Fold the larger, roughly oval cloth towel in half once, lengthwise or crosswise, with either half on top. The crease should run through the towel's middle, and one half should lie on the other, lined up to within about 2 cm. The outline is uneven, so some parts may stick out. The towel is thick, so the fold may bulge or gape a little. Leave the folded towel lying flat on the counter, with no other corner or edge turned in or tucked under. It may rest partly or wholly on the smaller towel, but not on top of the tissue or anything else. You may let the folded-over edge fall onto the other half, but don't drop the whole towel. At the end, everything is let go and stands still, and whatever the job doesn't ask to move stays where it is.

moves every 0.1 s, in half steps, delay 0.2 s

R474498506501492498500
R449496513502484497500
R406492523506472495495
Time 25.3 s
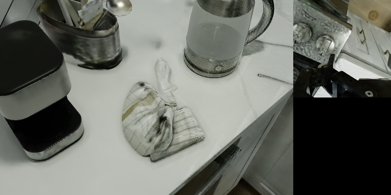C552 R680639296516597517408509537084e656543170

R375490533508462491495
R345488541511454491492
R326490544511450491500
R315492549511448491493
R310494553510446492500
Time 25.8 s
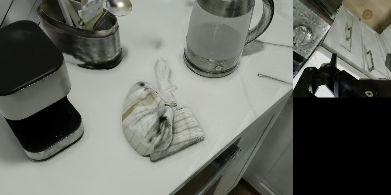C552 R661638300517595524402513517077e658543170

R310496556508446491492
R311500559510444490500
R313502563508444488493
R312506564508444488500
R309508565508444488493
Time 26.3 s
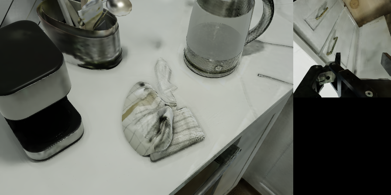C552 R626637307513592538403520484067e658541177

R305510567508444488500
R304512568508444488493
R303512570508444491500
R302514572507446493492
R301516573507446493500
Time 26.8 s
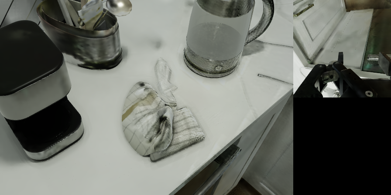C552 R591638315506588548419532451057e654538196

R298520574506446495500
R299524572505448493500
R299528572506448492500
R296532570506448492500
R295536567507446490500
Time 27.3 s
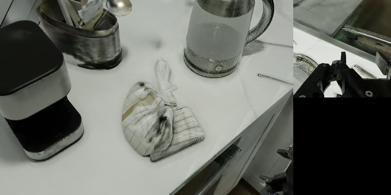C552 R557640324493584554444542428051e651543225

R297540571507446486500
R310544570509448487500
R321546568509450487500
R346544564510458490500
R369540560510464490500
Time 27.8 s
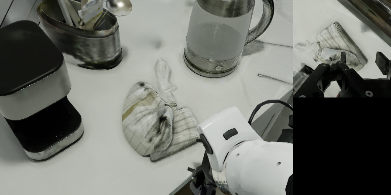C552 R522645331479582553474548416051e640559250

R399530551508474491500
R423520544508480491500
R452508535509488494500
R471498528508494496500
R486494524507496497500
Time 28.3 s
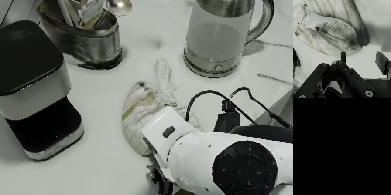C552 R502653337472582550493550414051e628576259

R494490520507498497500
R496490517505500496500
R495492514505500496500
R496496512
R497498508
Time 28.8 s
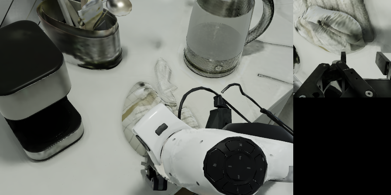C552 R500653339471581551495551414051e626579260

R498502503
hold
hold
hold
hold
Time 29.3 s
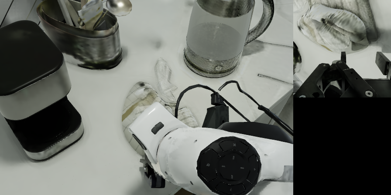C552 R499652340472581552496553415051e624580259

hold
R498502503
R495506507
R492510509
R488512511
R485514511
R484514513
R484514513
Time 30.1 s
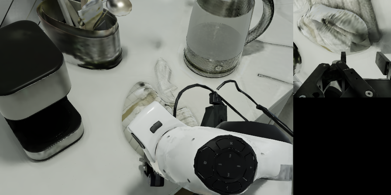C552 R499653341472581552496553415051e623582260

R488510511
R489512509
R490512510
R490514510
R488516511
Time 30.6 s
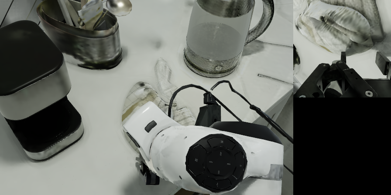C552 R497656343472581552496553415051e621585260

R489512509
R490514508
R493514507
R495516507
R497518505
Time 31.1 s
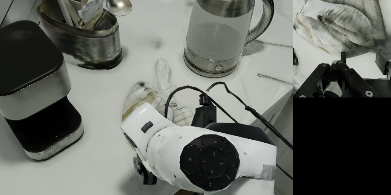C552 R495659344472581552496553415051e619588260

R497518505
R496520502
R496526502
R496532502
R500500500500500500500
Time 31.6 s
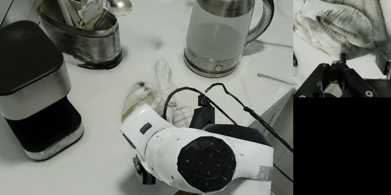C552 R495660344473581552496553416051e619589260

hold
hold
hold
R508500498499500502488
R514500497499500502488
R519500496498500503491
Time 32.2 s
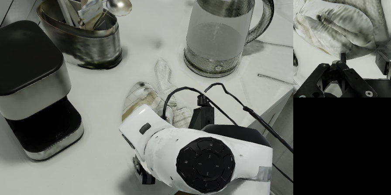C552 R495660345473581553497554416050e619590260

R522498493
R520498489498500503490
R519498484498500503489
R515500479498500503477
R513504477498500503485
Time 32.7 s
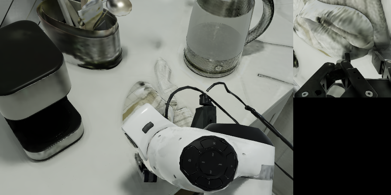C552 R496660345473581553497554416035e619589261

R514504480498500503472
R513504485498502503479
R515502489498502503487
R514502490498502503492
R514500490498502503492
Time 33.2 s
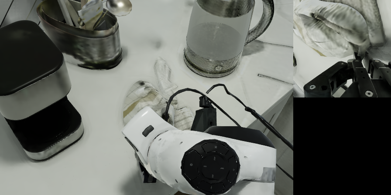C552 R496660344472581552498554416009e620588261

R514500490498502503492
R514502490
R510502490
R507504490
R501504491
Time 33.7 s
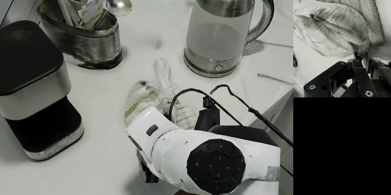C552 R497660344472581552496553415009e621587261

R499502494
R497502498
R496502502
R496502502
R496502502
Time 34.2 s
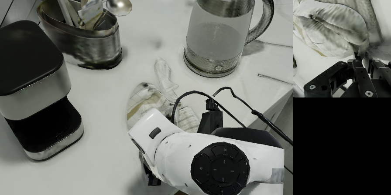C552 R498660342472581552496553415009e622585261

R496502502
R496502502
R496502502
R496502502
R496502502
R496502502
R496502502
R496500502
R496500502
R496500502
R496500502
R496500502
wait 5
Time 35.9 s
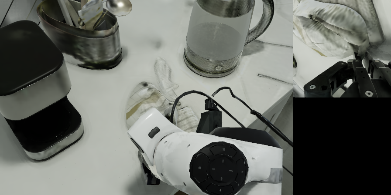C552 R498660343472581552496553415008e622586261

hold
hold
hold
hold
hold
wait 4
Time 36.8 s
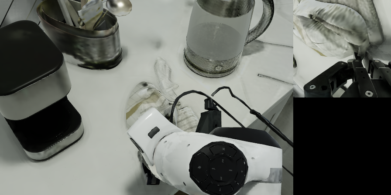C552 R498660343472581552496553415008e622586261

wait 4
R500476500501490503492
R497450501500480507492
R496426509500470510492
R497412518499466512492
R500406532499474516492
R498406542496482519492
R492406558494490523492
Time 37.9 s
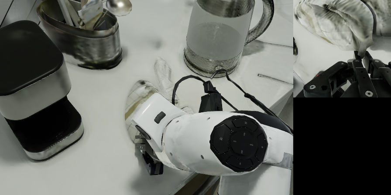C552 R496652345462580546505552415008e625585263

R485408567493494524492
R481412577490504532492
R480418581488512535492
R478428570482520536492
R472434558479526534492
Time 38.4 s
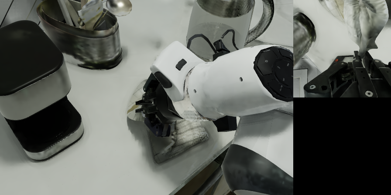C552 R496635356450576541502549413008e628587265

R463444533477532530492
R454454510473538528492
R450464487473544525492
R452472479475546522492
R457480475477548518492
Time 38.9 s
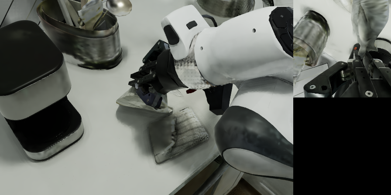C552 R492625363443571540479535409008e622593265

R464484478481544516492
R473486483485540511492
R482488490489534509492
R489490495493530507492e475508480
R493492500494526505492
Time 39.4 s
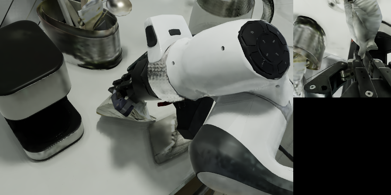C552 R484623356445572543456519412008e614596259

R496494502497524505492
R496494502497524505492
R494494501497522505492
R496494502498520503492
R500492507501516503492
